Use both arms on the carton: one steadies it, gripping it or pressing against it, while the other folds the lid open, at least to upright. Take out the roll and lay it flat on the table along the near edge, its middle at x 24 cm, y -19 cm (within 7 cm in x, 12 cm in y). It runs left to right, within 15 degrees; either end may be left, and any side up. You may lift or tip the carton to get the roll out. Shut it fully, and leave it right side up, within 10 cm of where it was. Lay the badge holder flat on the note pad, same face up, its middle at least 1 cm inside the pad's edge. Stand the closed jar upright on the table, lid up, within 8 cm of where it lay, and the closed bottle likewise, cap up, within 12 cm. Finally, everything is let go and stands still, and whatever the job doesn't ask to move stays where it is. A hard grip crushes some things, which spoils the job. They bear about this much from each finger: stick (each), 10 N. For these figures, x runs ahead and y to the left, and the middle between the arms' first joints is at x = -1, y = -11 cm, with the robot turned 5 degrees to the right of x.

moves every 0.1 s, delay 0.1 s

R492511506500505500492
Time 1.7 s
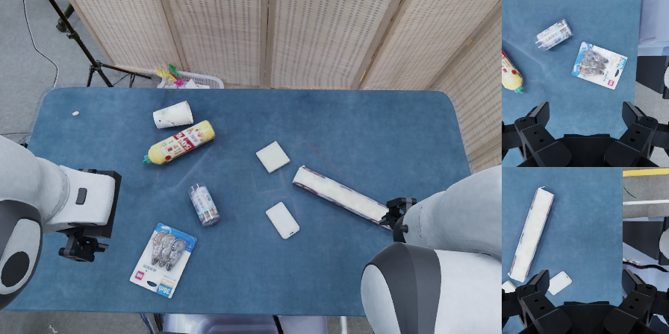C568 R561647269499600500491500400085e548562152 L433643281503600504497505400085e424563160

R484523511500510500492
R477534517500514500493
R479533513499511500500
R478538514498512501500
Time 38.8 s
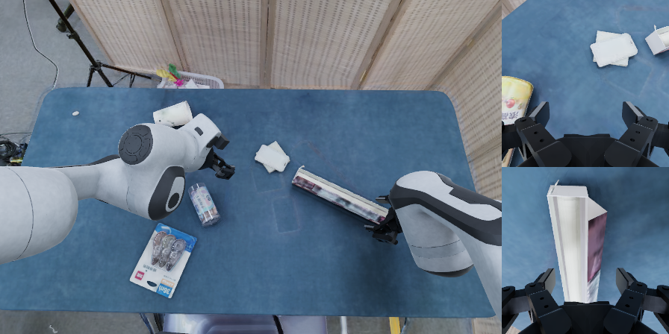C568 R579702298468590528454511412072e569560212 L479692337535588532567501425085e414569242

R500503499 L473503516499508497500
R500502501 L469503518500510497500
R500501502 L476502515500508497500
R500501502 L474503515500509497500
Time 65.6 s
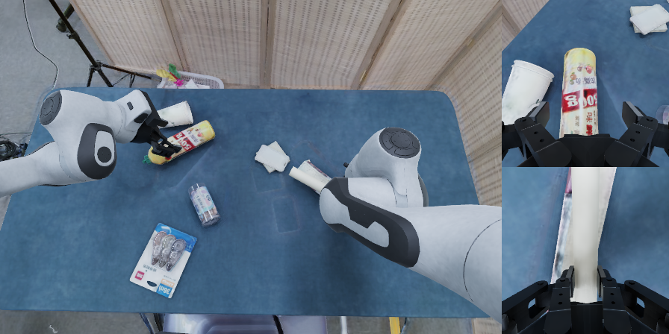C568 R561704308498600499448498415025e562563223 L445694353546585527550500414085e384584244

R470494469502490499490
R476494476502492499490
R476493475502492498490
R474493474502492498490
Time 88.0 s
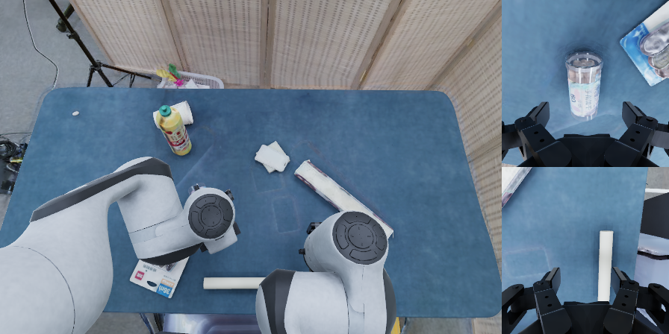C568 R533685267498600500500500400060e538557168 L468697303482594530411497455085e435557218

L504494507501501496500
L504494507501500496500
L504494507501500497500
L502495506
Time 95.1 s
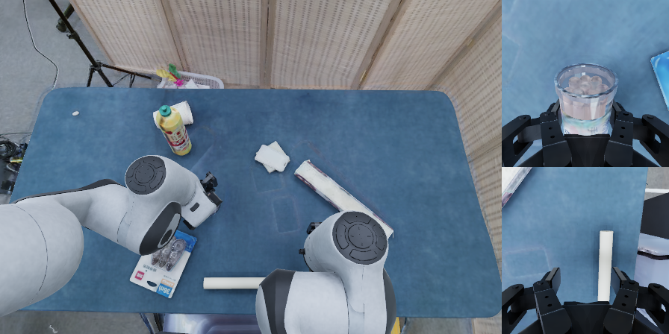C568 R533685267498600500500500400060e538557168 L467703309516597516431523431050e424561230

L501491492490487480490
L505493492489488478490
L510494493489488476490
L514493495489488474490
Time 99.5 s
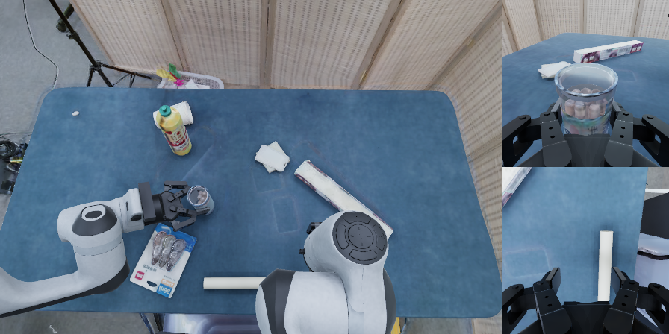C568 R533685267498600500500500400060e538557168 L468703309591532528529499404050e352619223

L498501499500500501535
L498500499499500501529
L499499499499500501517
L500499498500501500505
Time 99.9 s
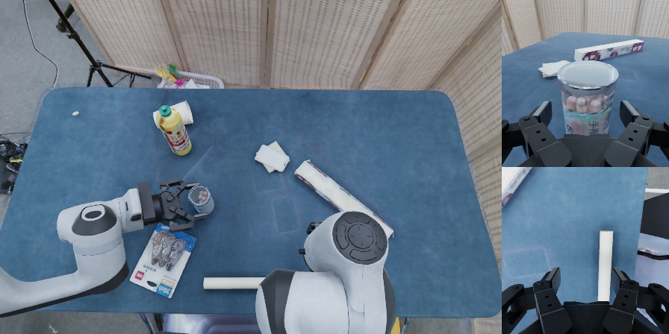C568 R533685267498600500500500400060e538557168 L467703310591532528530499405082e352619223

L500499498
L500499498
L500499498
L500499498
L500499498
L500499498
L500499498
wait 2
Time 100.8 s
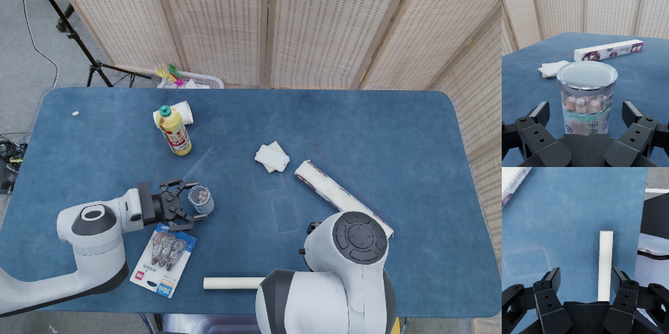C568 R533685267498600500500500400060e538557168 L467703309591532528529499404085e352618223

L491492497
L484484495
L476477493
L471472490
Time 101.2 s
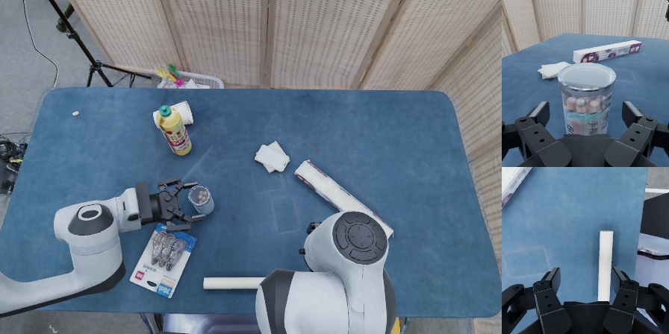C568 R533685267498600500500500400060e538557168 L466701309591531527528500404085e352616221

L471470487
L474469485497499502500
L480457486497499502500
L485445488497499502500
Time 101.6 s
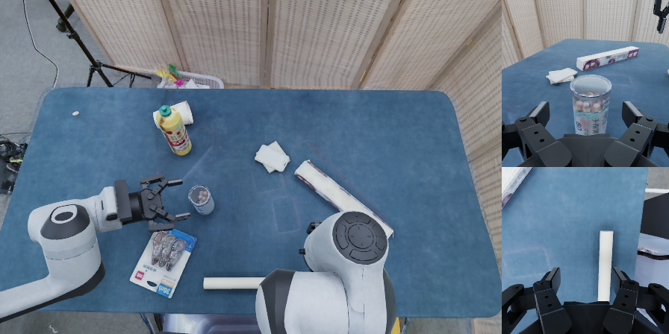C568 R533685267498600500500500400060e538557168 L457692308591530528529501404085e353606212

L491456490497499501500
L495474492497499502500
L498493493497499501500
L500499496497499500500
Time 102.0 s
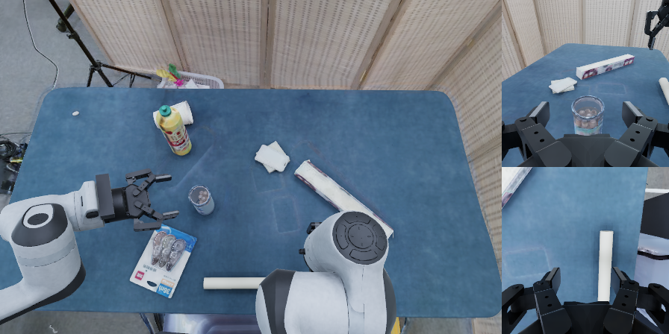C568 R533685267498600500500500400060e538557168 L454680306591532527528502404085e356596203

L501499499498498499500
L500498501498498498500
L500498501
L500498502
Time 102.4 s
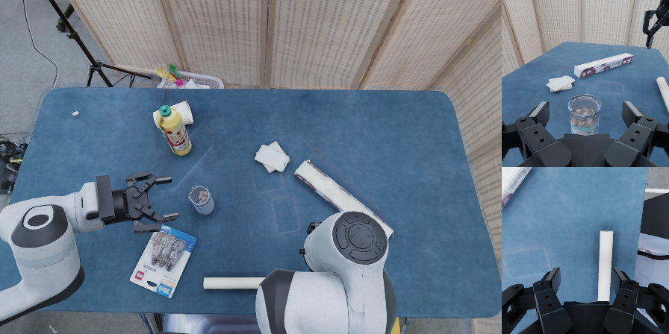C568 R533685267498600500500500400060e538557168 L454681305591533526528500404085e357595203

L500498502
L500498502
L500498501
L500498501
L500498501
L500498501
L501498501
L501498501
L501499501
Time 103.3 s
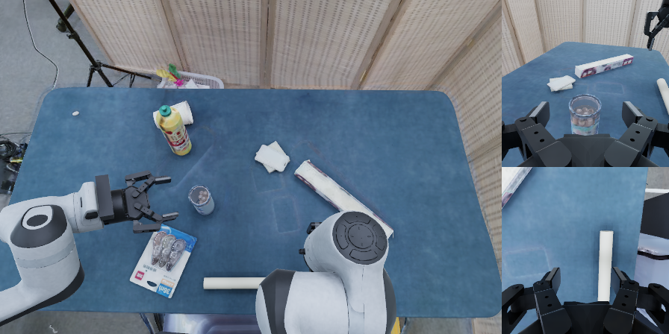C568 R533685267498600500500500400060e538557168 L454680305591533527529499404085e357595203

hold
hold
hold
hold
hold
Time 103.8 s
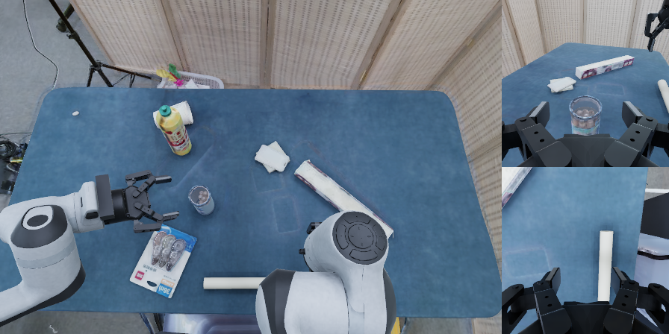C568 R533685267498600500500500400060e538557168 L454680305591532527529499404085e356595203

hold
hold
hold
hold
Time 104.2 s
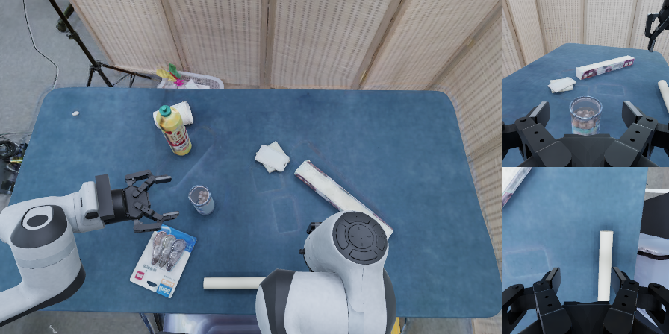C568 R533685267498600500500500400060e538557168 L454680306591532527529499404085e356596202

hold
hold
hold
hold
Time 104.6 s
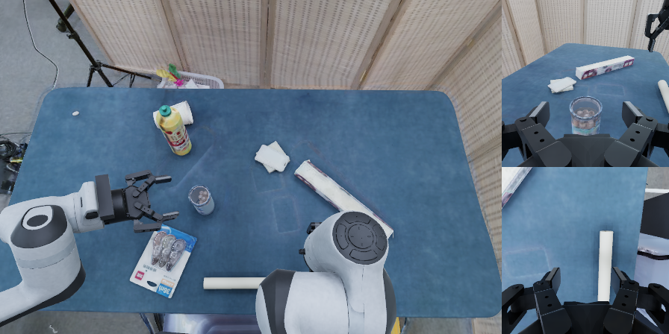C568 R533685267498600500500500400060e538557168 L454680306591532527529499404085e356596202

hold
hold
hold
hold
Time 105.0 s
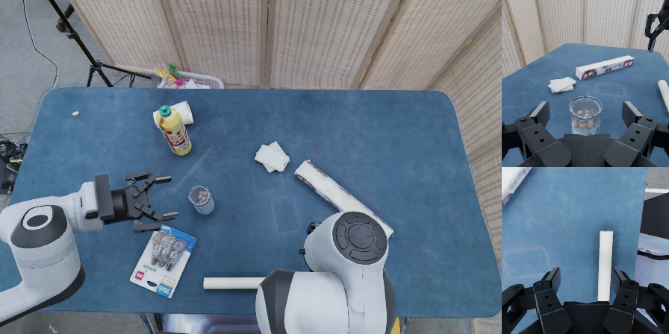C568 R533685267498600500500500400060e538557168 L454680305591532527529499404085e356596202

done
